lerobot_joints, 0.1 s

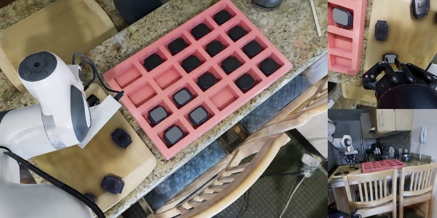R joints 27 10 -9 -113 2 123 -35, 559 184 55, -1 0 -100, -77 63 1, 30. Camera 308 -38 848, 35 0 -94, 0 -100 0
{"j1.pos": 27.1, "j2.pos": 9.5, "j3.pos": -9.4, "j4.pos": -113.1, "j5.pos": 1.9, "j6.pos": 123.2, "j7.pos": -34.9, "grip.pos": 34}

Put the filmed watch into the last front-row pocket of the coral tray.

{"j1.pos": 27.2, "j2.pos": 9.8, "j3.pos": -9.4, "j4.pos": -114.0, "j5.pos": 1.8, "j6.pos": 124.8, "j7.pos": -34.3, "grip.pos": 79}
